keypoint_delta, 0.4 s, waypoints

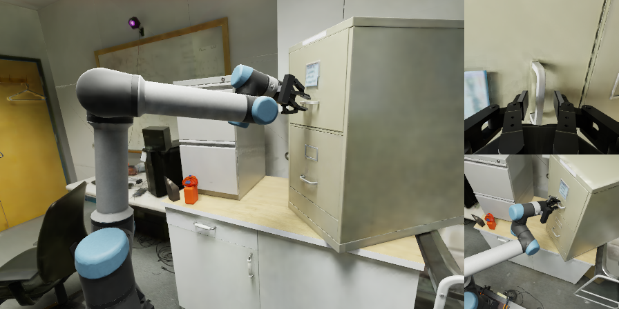R 274 26 878, 86 35 38, -31 94 -15, 34. Camera 563, -1 23 97, 100 6 0

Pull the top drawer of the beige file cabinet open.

R501501502498503499501494500
